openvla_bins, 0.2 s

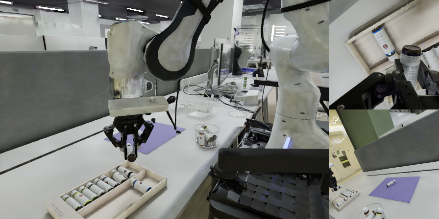R -96 125 588, 0 96 28, -94 10 -34, 24. Camera 417, 0 -96 -28

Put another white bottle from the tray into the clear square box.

116 118 161 129 124 125 1
